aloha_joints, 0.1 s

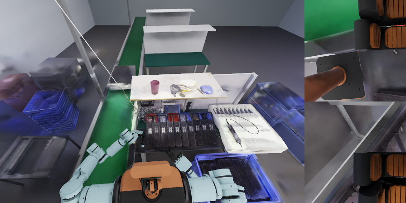R joints 94 -53 15 75 -137 -68 -40, 269 -224 44, 45 2 -89, -86 -26 -44, 145, tips -79 -43 124, -126 -204 92, -100 -217 87, -14 -82 62, 5 -92 53. L joints -145 -93 -38 79 -10 -84 140, 426 89 121, -67 8 -74, 73 28 -63, 141, tips -81 50 120, -117 209 88, -89 217 88, -12 83 62, 8 91 52. Camera -84 0 1219, 68 -4 -73, -6 -100 0
[-2.523, -1.619, -0.655, 1.381, -0.173, -1.472, 2.438, 0.96, -0.081, 0.050, 0.120, -0.117, 0.209, 0.088, -0.089, 0.217, 0.088, -0.012, 0.083, 0.062, 0.008, 0.091, 0.052, 1.647, -0.922, 0.256, 1.304, -2.385, -1.186, -0.704, 1.00, -0.079, -0.043, 0.124, -0.126, -0.204, 0.092, -0.100, -0.217, 0.087, -0.014, -0.082, 0.062, 0.005, -0.092, 0.053]

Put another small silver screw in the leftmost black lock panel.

[-2.510, -1.638, -0.643, 1.369, -0.146, -1.471, 2.412, 0.96, -0.081, 0.051, 0.120, -0.117, 0.209, 0.088, -0.089, 0.216, 0.089, -0.012, 0.083, 0.062, 0.008, 0.092, 0.053, 1.647, -0.922, 0.256, 1.304, -2.385, -1.186, -0.704, 1.00, -0.079, -0.043, 0.124, -0.126, -0.204, 0.092, -0.100, -0.217, 0.087, -0.014, -0.082, 0.062, 0.005, -0.092, 0.053]
